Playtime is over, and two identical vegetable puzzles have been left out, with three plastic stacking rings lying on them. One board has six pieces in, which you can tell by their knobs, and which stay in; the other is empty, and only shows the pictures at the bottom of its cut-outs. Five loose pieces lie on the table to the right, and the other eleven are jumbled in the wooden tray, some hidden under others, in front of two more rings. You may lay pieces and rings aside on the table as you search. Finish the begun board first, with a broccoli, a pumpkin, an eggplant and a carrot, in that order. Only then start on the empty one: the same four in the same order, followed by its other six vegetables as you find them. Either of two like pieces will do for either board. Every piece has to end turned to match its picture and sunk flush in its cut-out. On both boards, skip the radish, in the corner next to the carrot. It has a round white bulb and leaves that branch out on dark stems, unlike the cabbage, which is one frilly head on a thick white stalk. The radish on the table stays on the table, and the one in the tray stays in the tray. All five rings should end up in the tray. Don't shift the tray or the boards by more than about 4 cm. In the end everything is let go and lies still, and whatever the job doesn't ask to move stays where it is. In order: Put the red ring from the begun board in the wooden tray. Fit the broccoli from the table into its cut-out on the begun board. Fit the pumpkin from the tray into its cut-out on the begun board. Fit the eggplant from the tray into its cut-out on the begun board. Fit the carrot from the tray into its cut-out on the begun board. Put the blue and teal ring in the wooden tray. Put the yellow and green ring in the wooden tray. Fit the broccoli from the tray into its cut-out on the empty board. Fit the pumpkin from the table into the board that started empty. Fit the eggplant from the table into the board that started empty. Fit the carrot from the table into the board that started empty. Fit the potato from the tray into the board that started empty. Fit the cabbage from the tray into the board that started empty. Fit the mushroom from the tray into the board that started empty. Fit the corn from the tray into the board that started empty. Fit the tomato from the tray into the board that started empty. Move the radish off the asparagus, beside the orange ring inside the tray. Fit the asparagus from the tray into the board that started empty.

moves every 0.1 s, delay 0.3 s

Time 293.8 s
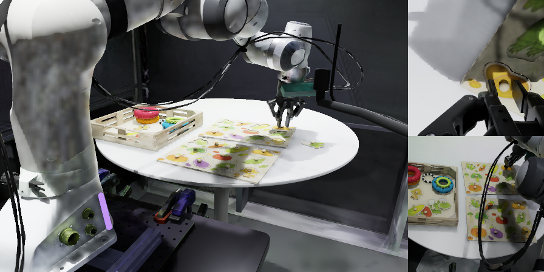C519 R570586533497598517401500484026e497491432

R500489500
R500479500
R486474497499494500500
R471471493498488500500
R464475491498486501500
R452480487497484501500
R446485484498484500500
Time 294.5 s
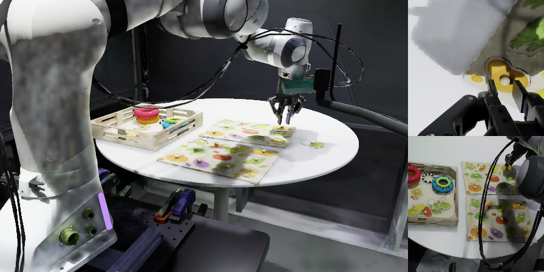C519 R570583534497598518402501482026e497489432

R442489482498483500500
R453492483498487499500
R451492482498486499500
R450491481499485499500
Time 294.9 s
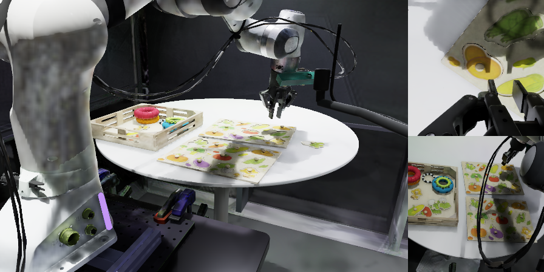C519 R561578533494599516405499469026e495479431

R445491481499483499500
R456491483500487499500
R454490483500487498500
R452489483500486498500
